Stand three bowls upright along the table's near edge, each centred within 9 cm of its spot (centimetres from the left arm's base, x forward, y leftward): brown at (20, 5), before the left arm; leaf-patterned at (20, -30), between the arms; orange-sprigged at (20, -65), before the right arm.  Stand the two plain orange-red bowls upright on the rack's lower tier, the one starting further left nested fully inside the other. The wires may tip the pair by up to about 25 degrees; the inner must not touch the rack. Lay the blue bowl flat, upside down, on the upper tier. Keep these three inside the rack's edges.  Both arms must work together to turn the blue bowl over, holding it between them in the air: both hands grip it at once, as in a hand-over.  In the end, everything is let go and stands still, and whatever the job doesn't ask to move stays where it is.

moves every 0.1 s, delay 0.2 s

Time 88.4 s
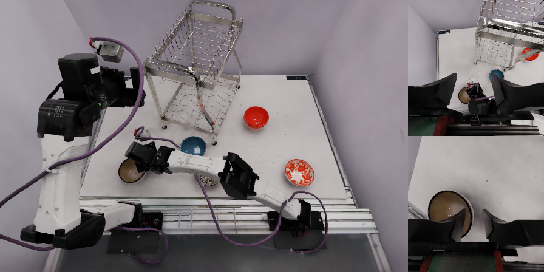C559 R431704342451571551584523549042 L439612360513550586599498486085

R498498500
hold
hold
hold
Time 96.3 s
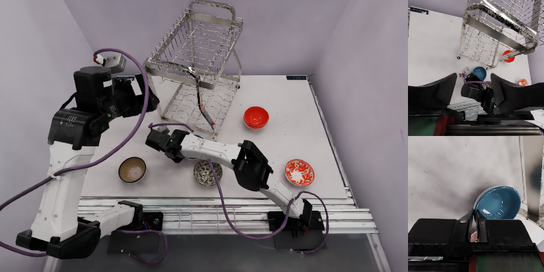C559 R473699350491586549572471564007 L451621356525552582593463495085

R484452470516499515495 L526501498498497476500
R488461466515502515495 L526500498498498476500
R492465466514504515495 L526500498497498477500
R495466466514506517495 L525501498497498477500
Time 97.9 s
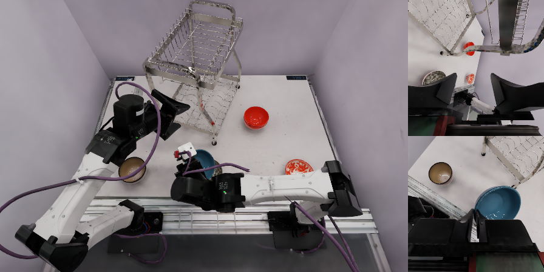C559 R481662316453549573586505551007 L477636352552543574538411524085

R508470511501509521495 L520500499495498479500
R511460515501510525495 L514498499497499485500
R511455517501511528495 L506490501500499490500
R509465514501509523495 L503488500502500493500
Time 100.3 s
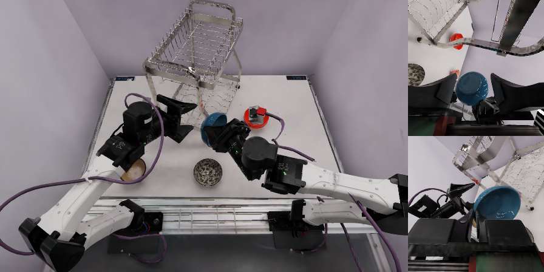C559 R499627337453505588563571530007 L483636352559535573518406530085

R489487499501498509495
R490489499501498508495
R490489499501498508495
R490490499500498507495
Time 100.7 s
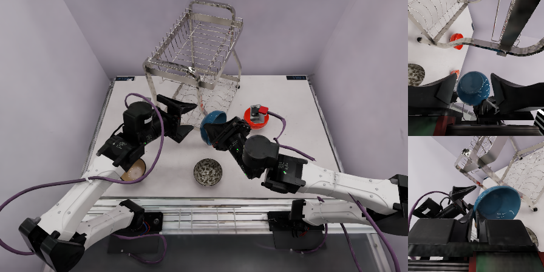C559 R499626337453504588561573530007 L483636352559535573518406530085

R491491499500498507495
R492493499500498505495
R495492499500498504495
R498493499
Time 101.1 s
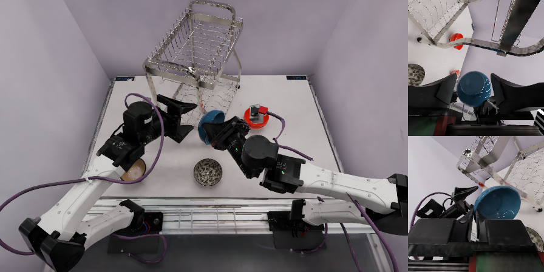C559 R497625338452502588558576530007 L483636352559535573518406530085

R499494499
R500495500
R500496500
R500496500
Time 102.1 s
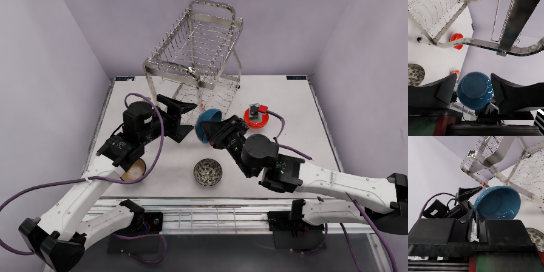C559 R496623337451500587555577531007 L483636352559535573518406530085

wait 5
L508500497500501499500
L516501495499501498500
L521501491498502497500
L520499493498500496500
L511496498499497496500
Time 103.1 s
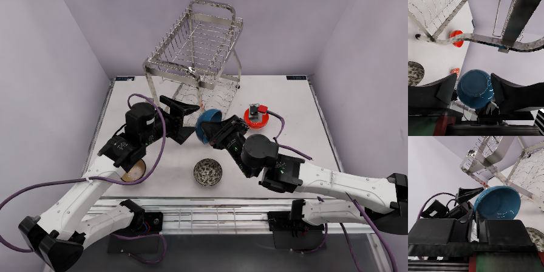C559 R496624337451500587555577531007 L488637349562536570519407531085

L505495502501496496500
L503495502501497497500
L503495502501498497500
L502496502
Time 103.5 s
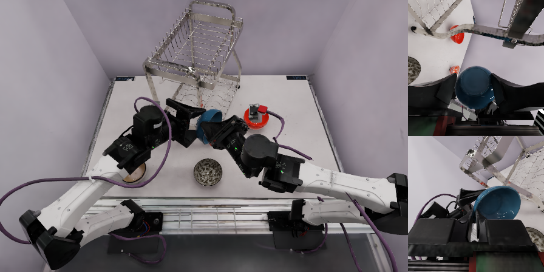C559 R496624337451501587556577531007 L491637348562536570518407532085

L502496502
L502496502
L502496502
L502497501
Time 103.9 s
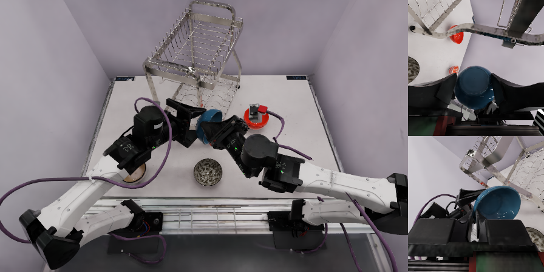C559 R496624337451501587556577531007 L491637348561536570517407533085

L501498501
hold
L502500499
L505500498
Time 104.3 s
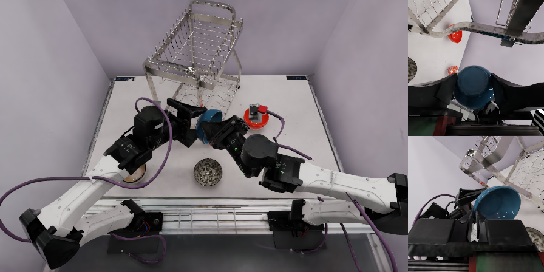C559 R496624337451501587556577531007 L492636348562535570516407532085

L506500497
L507499496
L506500497500501500495
L505500497500502500495
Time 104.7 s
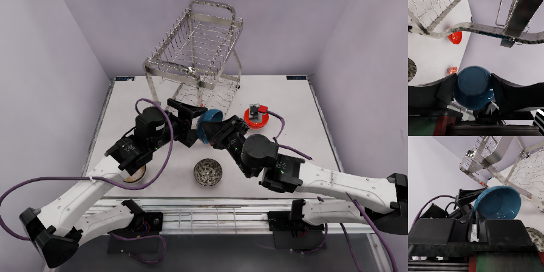C559 R496624337451501587556577531007 L492636348560535572516406532085

L505500496500503499491
L505500496500503499494
R498500499 L504500495499503499491
R498501500 L504500495499504500494
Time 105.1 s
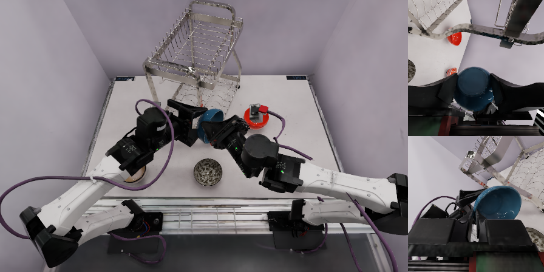C559 R497624337452500588556577531007 L492636348558534574515406532079

R498501500 L504501495499504500490
R498501500 L504501495499504500493
R497501499 L503501496499504500491
R497501499 L502501496499505500493
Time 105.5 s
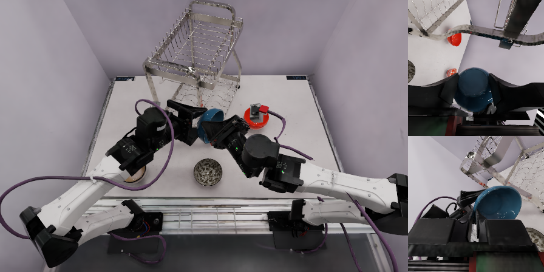C559 R497623337452500588556577531007 L492636349558534574515406531073

R497501499 L500501497499505500491
R498501500 L498501498499505500492
R498501500 L498502498499504500483
R498502500 L498502497500504501490
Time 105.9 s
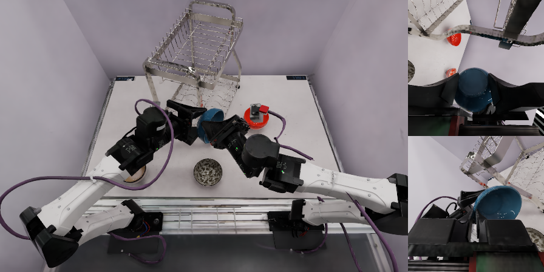C559 R497623337452500588556577531007 L492636349558534574514406532073

R498503499 L499502497500504501484
R498503499 L499502497500504501487
R498503499 L500502497500504501487
R498503500 L500502497500504501487
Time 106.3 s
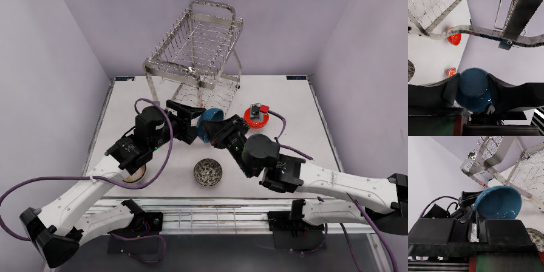C559 R497623337452499588555578531007 L492636349559534573514406532069

R499503500 L500502497500504501490
R499503499 L500502497500503501490
R499503499 L501502496500503501490
R500503499 L501502496
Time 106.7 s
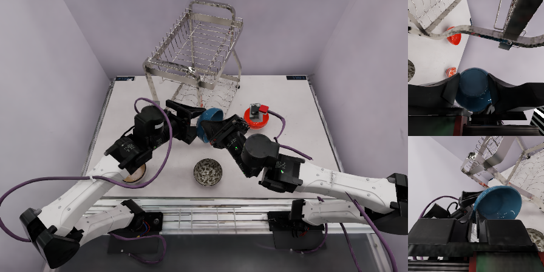C559 R496623338451499587555578531007 L491636349560534572514406532069

R500503500 L501502497
R500503499 L501502497
R500503499 L500502497
R500503499 L500502498
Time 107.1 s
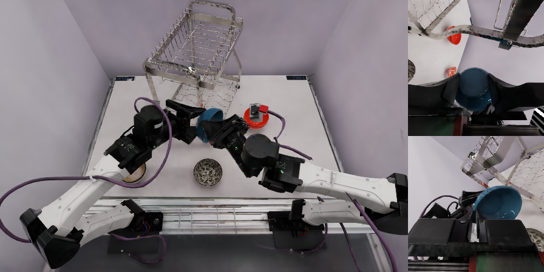C559 R496623338451499587555578531007 L491636349561534572514406532069

R501503500 L500502498
R501503500 L499502499
R501503500 L499501499
R500502500 L500501499
R500502500
R501502500
R501502500
hold
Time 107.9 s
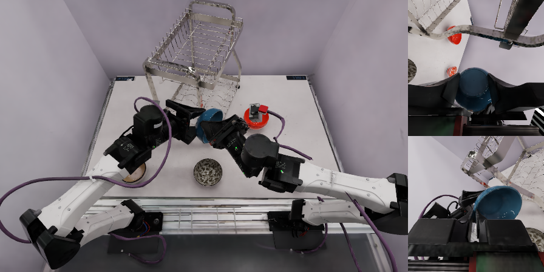C559 R496623337451500587554578531007 L491636349561534571515406532069

R501502500
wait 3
R501502501
R501502501501501499540
R501501500501501499540
R502501500500501500533
R505500503500504501500 L495494508502495498490
R517494496500504502500 L494491511503493498490
R528488488500504503500 L494491511503493498490
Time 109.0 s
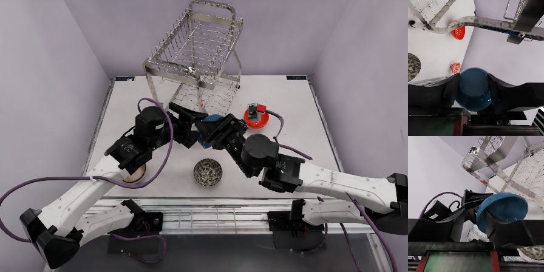C559 R495623337448500586555577533045 L493639346565538567520408533069

R533485484500504504500 L495491509503494497490
R534492487500503500500 L496491508503495497490
R531504495499502496500 L498493505502497498490
R532522507498502490500 L499490503502498498490
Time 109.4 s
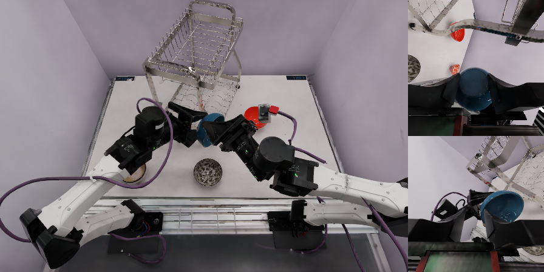C559 R502616331447495585549579536045 L492638347563536569518407532069

R535532515497502487500 L499487502503499499490
R537535519497501486500 L499482502504500499490
R532537522496499485500 L497468503508500501490
R525539523495497484500 L496453505512500503490
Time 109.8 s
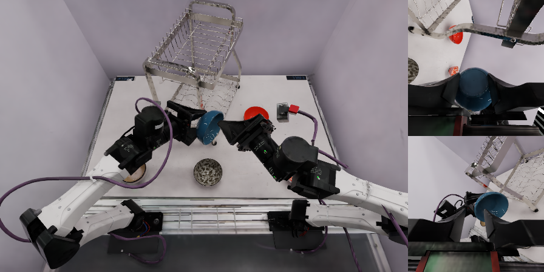C559 R514619334449498586555576534045 L491637348561535571517407532069

R520541525494497484500 L494445507515500505490
R513544526493496484500 L492448509516500509490
R510545527492496485500 L491459511514500514490
R508543529492496485500 L490467512513499517490
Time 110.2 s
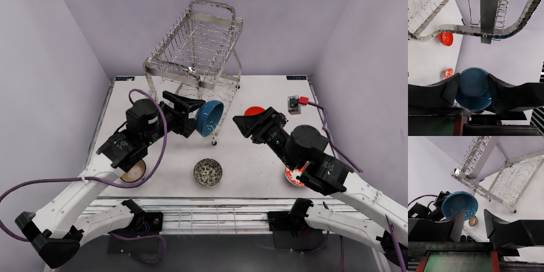C559 R524626342450508586565570531045 L491620349562523575515403517069

R510540531493496486500 L489467512513498518490
R512538532494496487500 L488466510513498517490
R514534532495497488500 L488465510514498517490
R516528532497496490500 L488465511514498517490
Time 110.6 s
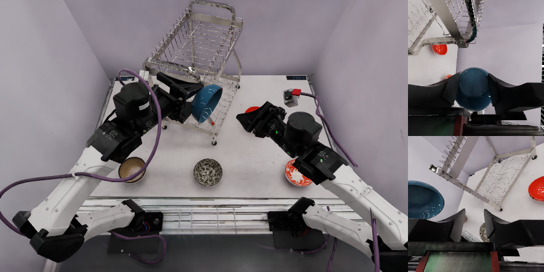C559 R529638353451521584573562527045 L489606352558518579525403503069

R516525534498496490500 L488467511514498518490
R517521537499496491500 L489468511513498518490
R517517537500496492500 L489471513513497518490
R517511538502496493500 L490473515513497519490
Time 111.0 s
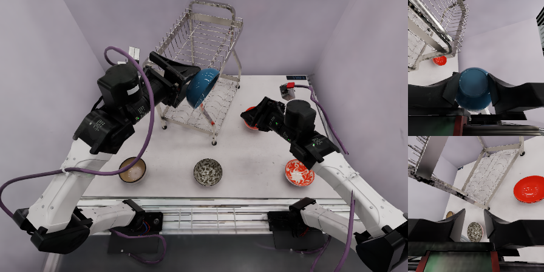C559 R536649362452534581580555524045 L486592355555510583535407488069

R517505538504496494500 L491476516513497519490
R518505538505496494500 L492481521512497519490
R520507538505496494500 L493484523512497520490
R520509538505496493500 L494487526511496520490
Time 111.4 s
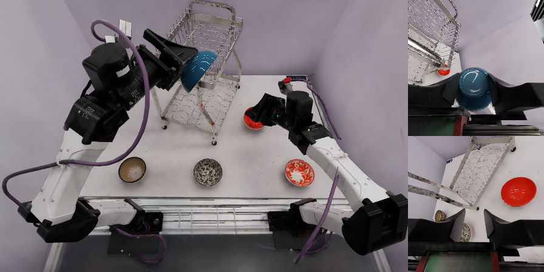C559 R542658371452542577583551524045 L484580359552504585546414476069

R522511538505497493500 L496491529511497520490
R522512538505496493500 L497494532511497520490
R523512537505497494500 L496498534511496521490
R524513537505497494500 L499501537510497521490
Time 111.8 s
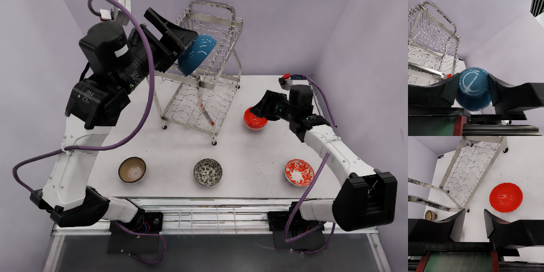C559 R549665379452546575585546526045 L484575366549501587556424469069

R524514537505497494500 L501503539510498521490
R525514537505496493500 L501504541510498521490
R526515537505496493500 L501509543510498522490
R526517536505497493500 L502513544509498522490
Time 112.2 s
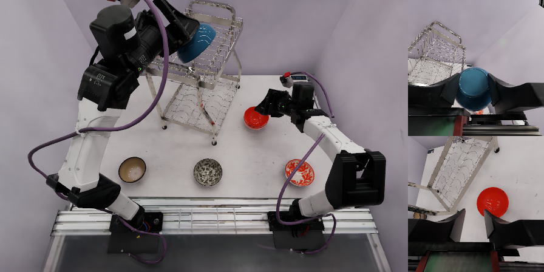C559 R557674389453551572587541528045 L484574379545499589570439464069

R526518535505497494500 L502514543509499522490
R526522532503497494500 L502516542509499522490
R526525529502497495500 L501518539509499522490
R525527526502497495500 L500520536508500522490
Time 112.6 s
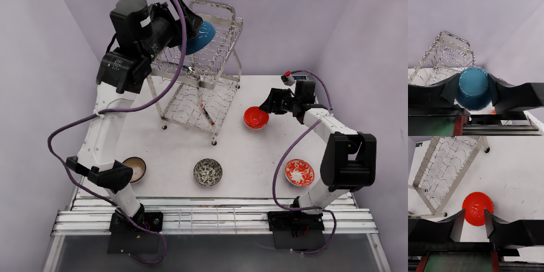C559 R564681396453554570588537530045 L486578391542502591580453464069

R517517519502498496500 L499524533506500522490
R510506514503499497500 L497526531505500522490
R504494511505499498500 L497527527504500521490
R503491510505500499500 L497518519504501517490
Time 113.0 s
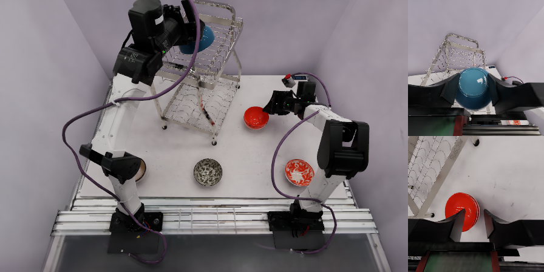C559 R570692400453558566588535532045 L487589403540508591589472464069

R503492510504501500500 L497519516503500517490
R503492510504501500500 L497521514502500517490
R503493509503501500500 L497523514502499518490
R503496506 L498525514501499517490
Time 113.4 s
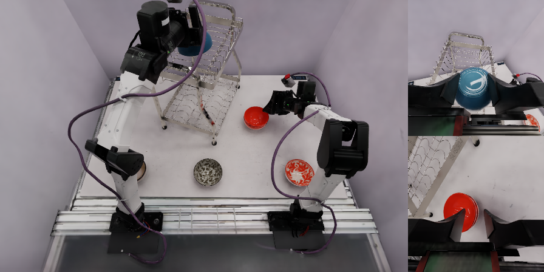C559 R570690401453557567588533534045 L487593406539510591592485462069

R503500503 L498521512501499514490
R502503500 L500518510500500510490
R501504500 L501516508500500507490
R500502499 L502515507500500505490
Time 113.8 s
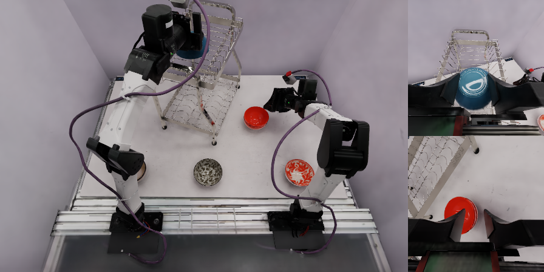C559 R571689403453555569588532534045 L486598409537514592593496464069

L502515506500500505490
L501512503500501504490
L500503501502501503490
L499497499503501502490
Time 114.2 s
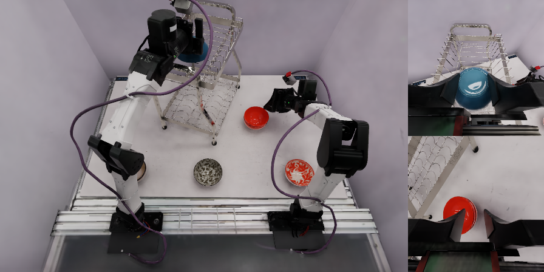C559 R571689403453556569588532534045 L487604411535518592593497464069

L499492497504501502490
L498489496504501502490
L498488495504501502490
L497488494504501502490
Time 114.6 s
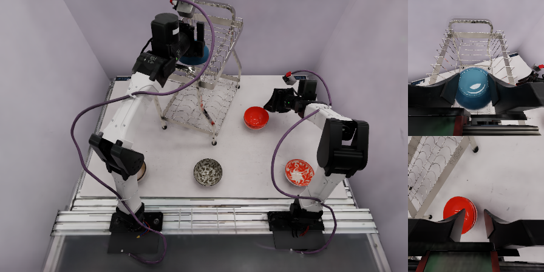C559 R571689403453556569588532534045 L487606412535519592593497464069

L497488494503501501490
L497489495
L499491496
L500494497
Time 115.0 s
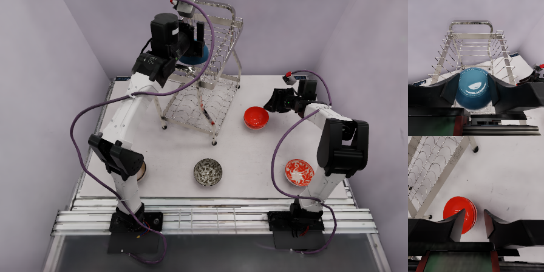C559 R571689403453556569588532534045 L487605412535518592593499464069

L501497498
L500497499
L501497499
L501497499
L500498499
hold
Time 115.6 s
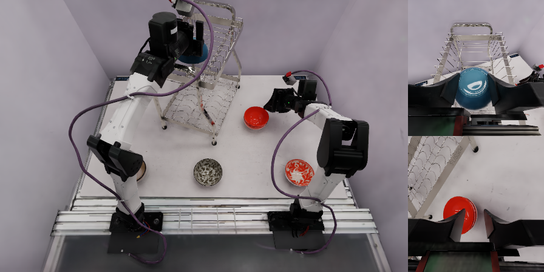C559 R571689403453556568588533534045 L487603411536516592593500464069

L500503500
L501503500
L501503500
L500503500
L500503500
L500502500
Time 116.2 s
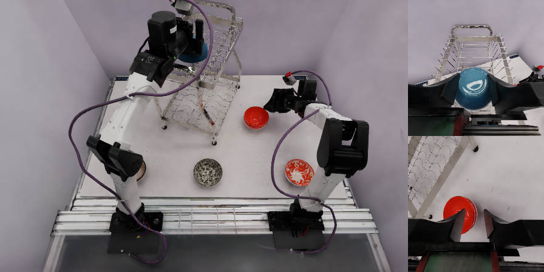C559 R571690403453556568588533534045 L487603411536516592593500464069

L501502500
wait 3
R493513501 L498507504496500502490
R487526501 L497513506492500503490
R486529501 L498514507491500503490
R485540497 L499528512489500504490
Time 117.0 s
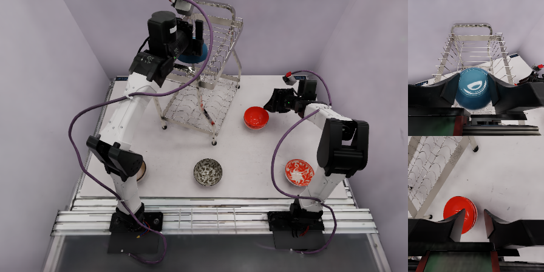C559 R571689403453556569588533534045 L486602410536517592593500464069

R486546495 L498546515486500506490
R491538496 L498551516487499506490
R494529498 L498545515489499504490
R497519500 L499534513493499503490
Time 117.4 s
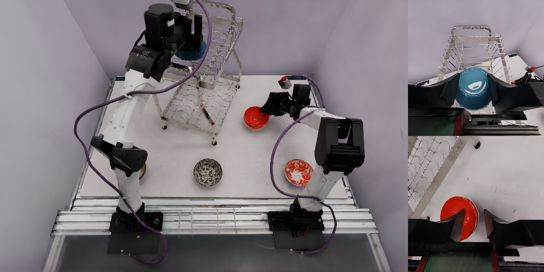C559 R567698403452555568588533534045 L486602410536522591593500463069

R497515499 L499526511495499502490
R497517497 L499520510496499501490
R497518495 L498517509
R497519495 L498515509
